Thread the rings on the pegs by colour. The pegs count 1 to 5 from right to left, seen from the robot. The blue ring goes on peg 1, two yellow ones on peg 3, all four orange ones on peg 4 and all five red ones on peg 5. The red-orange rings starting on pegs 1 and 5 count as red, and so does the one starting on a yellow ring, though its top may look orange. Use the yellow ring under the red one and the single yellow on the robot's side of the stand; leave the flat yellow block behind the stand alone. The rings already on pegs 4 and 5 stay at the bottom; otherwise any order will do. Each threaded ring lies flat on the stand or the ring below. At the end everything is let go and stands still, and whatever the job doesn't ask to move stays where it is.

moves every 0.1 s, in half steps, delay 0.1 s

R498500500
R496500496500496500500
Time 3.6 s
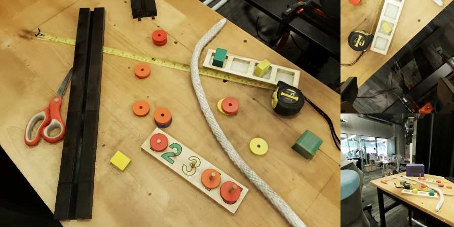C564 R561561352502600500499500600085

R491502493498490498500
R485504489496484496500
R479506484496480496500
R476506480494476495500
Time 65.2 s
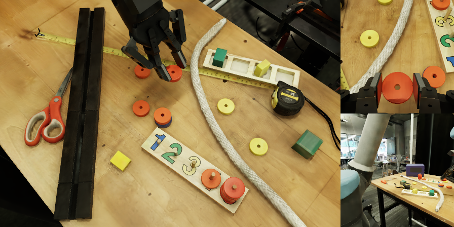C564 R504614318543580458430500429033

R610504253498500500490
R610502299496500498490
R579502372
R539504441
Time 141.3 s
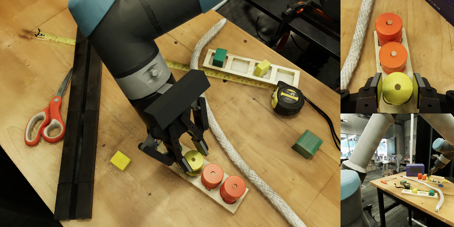C564 R510621288544579457430500429033

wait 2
R500500500
R500502500
hold
R500504500
R502506500
R502506500
R502508500
R502508500
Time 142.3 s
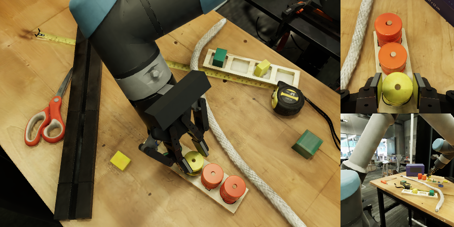C564 R510621287544579457430500429033

R502508500
R502508500
R502508500
R502508500
R502506500
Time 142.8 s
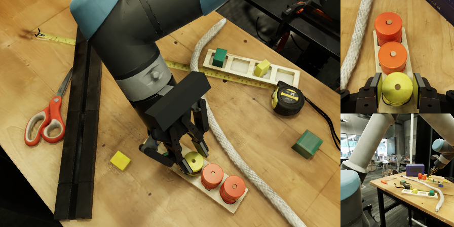C564 R510621287544579457430500429033

hold
hold
R500504500
R500506500
R500508500
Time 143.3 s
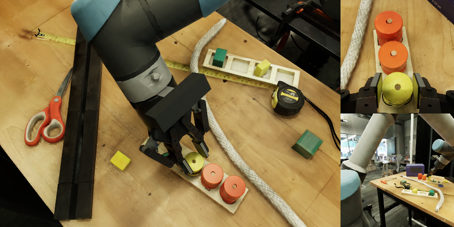C564 R510622287544579457430500429033

R500506500
R500506500
R500506500
R500506502
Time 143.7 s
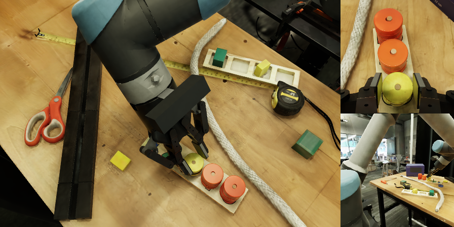C564 R510623287544579457430500429033

R500506500
R500506500
R500506500
R500506502
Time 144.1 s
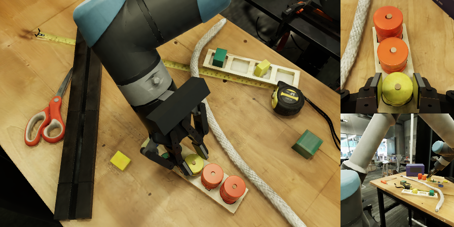C564 R510625287544579457430500429033

R500506502
R498506502
R498504502
hold
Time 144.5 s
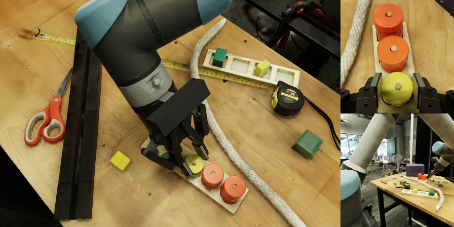C564 R511626287544579457430500429033

hold
hold
hold
R498500500500500500514
R498500500500500500513
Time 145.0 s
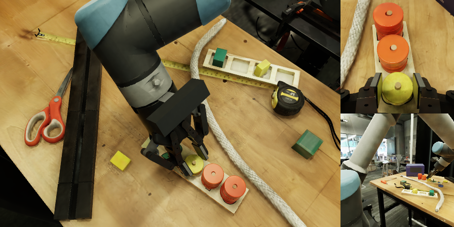C564 R510626287544579457430500429033

R500500500500500500513
R500498500
R500486500
R500476500
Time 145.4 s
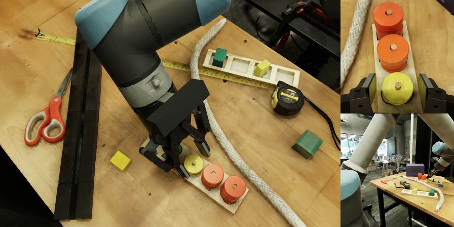C564 R510626287544579457430500429046

R498462500
R498456500
R498464500
R498480500
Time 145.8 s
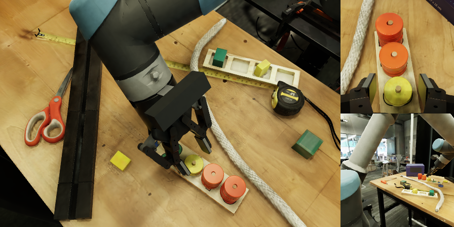C564 R511620287544579457430501429046

R498492500
R498494500
R498494500
R498496500
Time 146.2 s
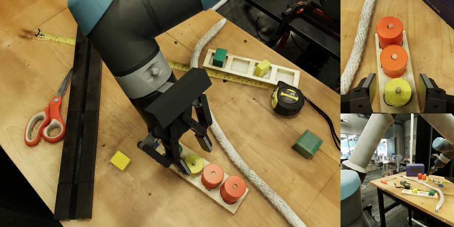C564 R511619287544579457430500429046

hold
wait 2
R472504540500516500500
R418514631500550500500
R383522715500580500500
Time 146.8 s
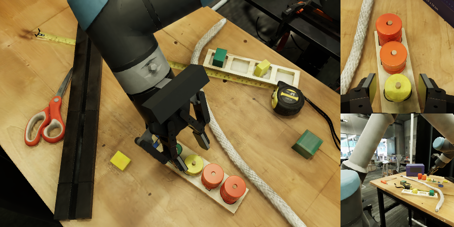C564 R507619292541579454426500433046

R402520704500576500500
R454510610500540500500
R491504529500512500500
R504502498
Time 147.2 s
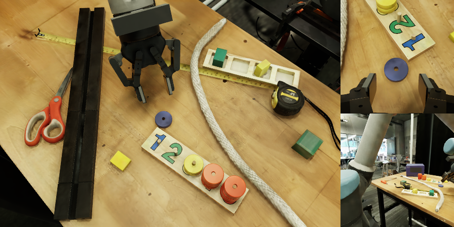C564 R492622321521579443406500465046

R504504498
R504504498
R504504498
R502502498
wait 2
R505508492
R507514485
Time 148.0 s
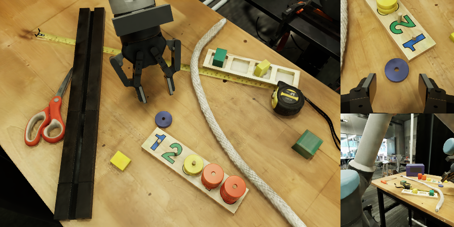C564 R493622321521579442406500465046

R508518481
R505514486
R505514490
R505516490
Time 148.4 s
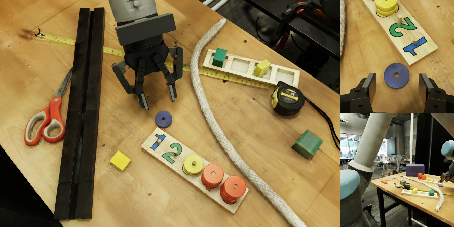C564 R494624318521579442406499465046

R505518490
R505516490
R505514492
R505514492
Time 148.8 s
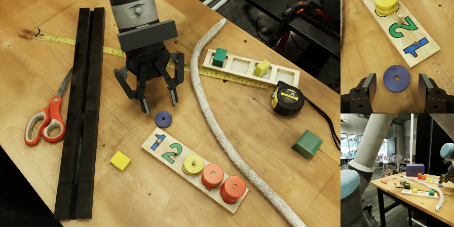C564 R494627317521579442406499465046

R505514492
R505512492
R503510492
R503510494
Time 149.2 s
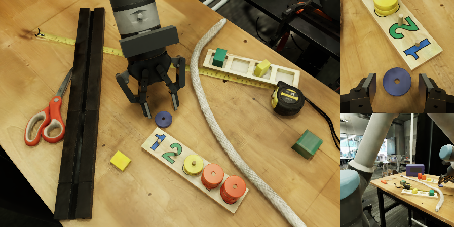C564 R495628315521579442406499465046

R502510496
R502510496
R502508496
R502508496
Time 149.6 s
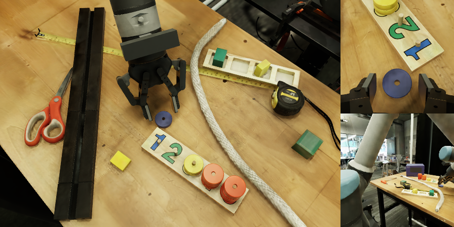C564 R495629315521579442406499465046

R502508496
R502508496
R502508496
R502508496
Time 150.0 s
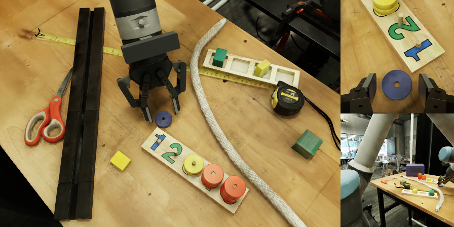C564 R495630314521579442406499465046

R502508496
R504508496
R504508496
R504508496
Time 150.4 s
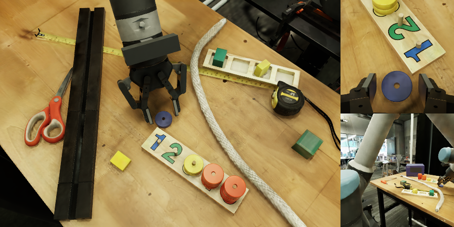C564 R496631314521579442406499465046

R502508496
R502506498
R500504498
hold
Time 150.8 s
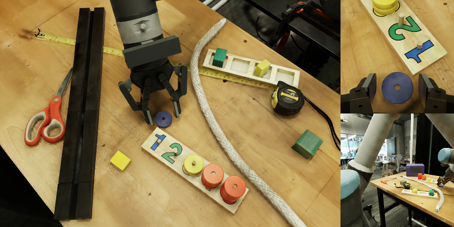C564 R496632313521579442406500465046

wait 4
R500500500500500500474
R500500500500500500474
R500500500500500500477
R500500500500500500487
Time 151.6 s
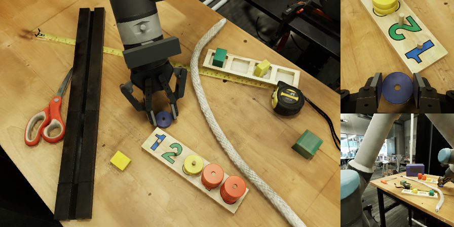C564 R496632313521579442406500465033

R500500500500500500487
R500500500500500500487
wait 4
R500496500
R500492500
R500484500
R498478500
R498466500
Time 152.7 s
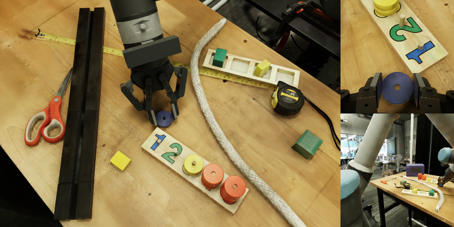C564 R496630313522579442406500465033

R498456500
R488446477500484502490
R478444456500470502490
R479462460500474502490
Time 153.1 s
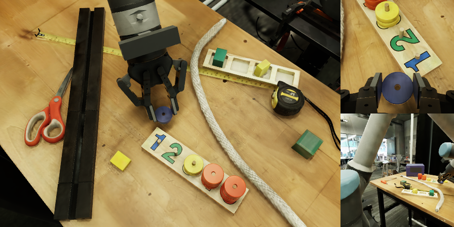C564 R495624311525579444408500460033

R493484483500490500490
hold
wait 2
R495502494500488502490
R488514479502464502490
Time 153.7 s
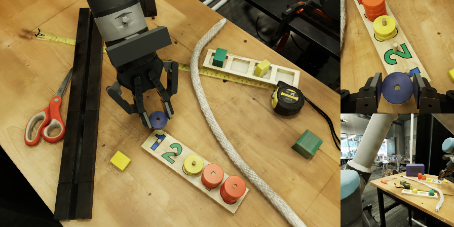C564 R494621307529579446412500453033

R483522464500444502490
R487522467500448500490
R496512482498472500490
R498504496500492500490
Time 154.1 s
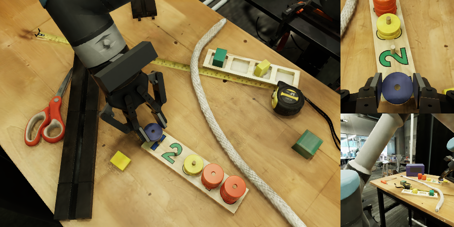C564 R491624302543579456429500430033

hold
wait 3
R504502496
R515508485
R522510480
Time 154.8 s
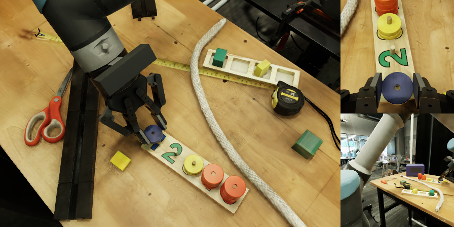C564 R492625301543579457430500429033

R515504485
R506498497
hold
hold
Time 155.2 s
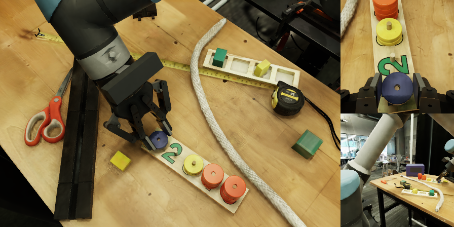C564 R494626299544579457430500429033

R500496500
R500496500
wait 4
R500502500
hold
R500504500
R500504500
R500506500
R500506500
R500506500
R500508500
R500508500
R500508500
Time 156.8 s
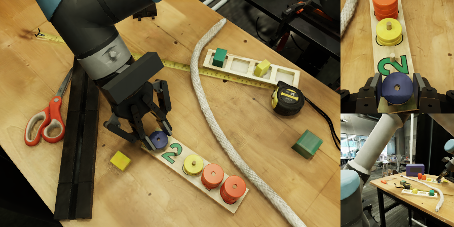C564 R494626299543579457430500429033

R500506500
R500504500
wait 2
R500504500
R500506500
R500506500
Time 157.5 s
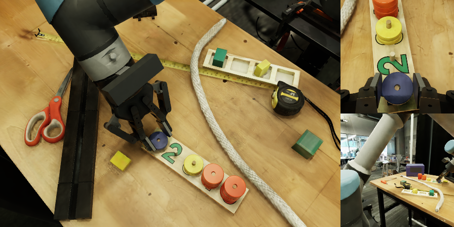C564 R494627299543579457430500429033

R502506500
R502506500
R500506500
R500506500
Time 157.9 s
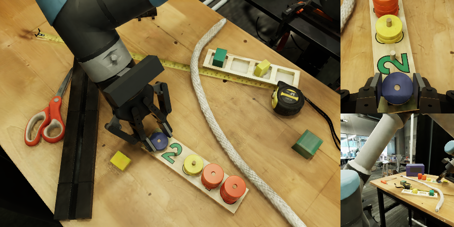C564 R494628299543579457430500429033

hold
hold
hold
hold
R500500500500500500514
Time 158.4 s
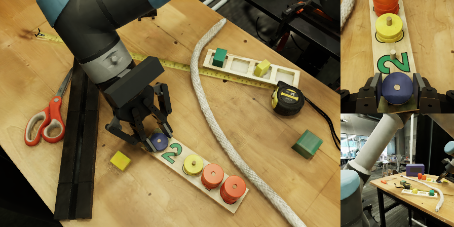C564 R494628299543579457430500429033

R498498500500500500513
R498498500500500500513
hold
R500488500
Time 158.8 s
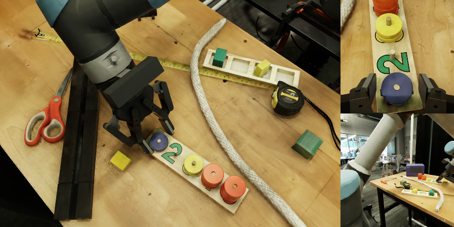C564 R494628299544579457430500429046

R500476500
R500452500
R498434500
R498420500
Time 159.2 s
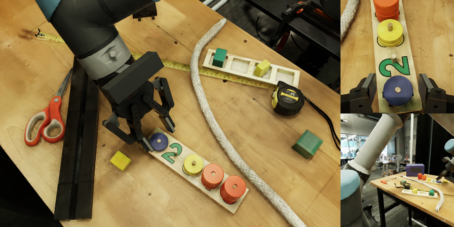C564 R494622299544579457430500429046

R498418500
R498418498
R498418496
R500418496
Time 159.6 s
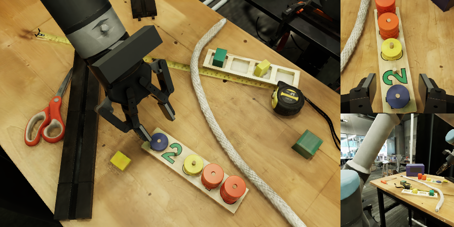C564 R494611299544579457430501429046

R502416496
R502444496
R500470498
R500490498
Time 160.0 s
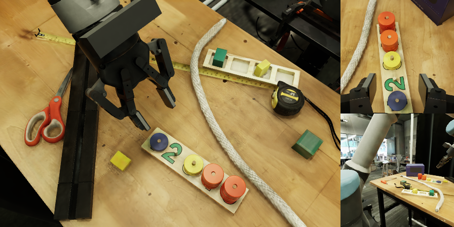C564 R495600299544579457430500429046

R500492498
R500492498
R500492500
R500494500
R500496500
hold
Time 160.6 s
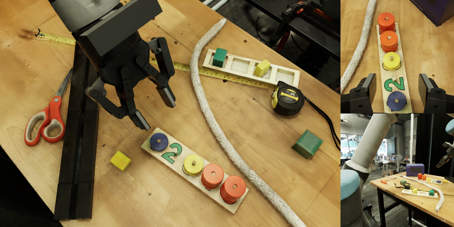C564 R495599299544579457430500429046

hold
hold
hold
hold
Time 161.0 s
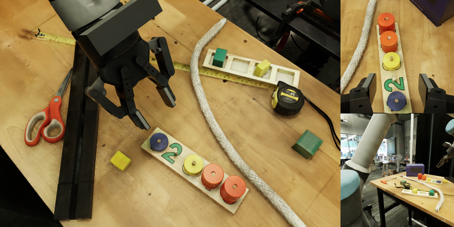C564 R495599299544579457430500429046

hold
hold
hold
hold
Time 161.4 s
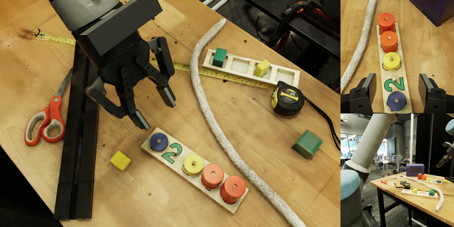C564 R495599299544579457430500429046

hold
hold
hold
hold
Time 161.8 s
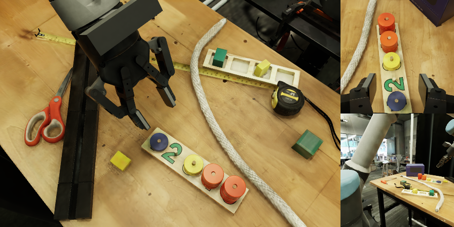C564 R495599299544579457430500429046

done
